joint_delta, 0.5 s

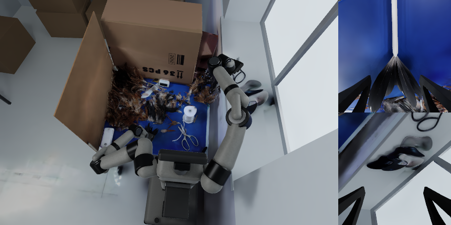R joints -112 22 -92 -59 16 68 -82, 512 -263 520, 12 -38 -92, 70 -63 35, 89. L joints 19 69 -7 -137 -112 -62 -24, 298 223 37, 22 -9 -97, 40 92 1, 73. Camera -194 48 1392, 46 2 -89, 7 -100 1

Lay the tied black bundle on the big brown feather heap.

L480490452530466527510499
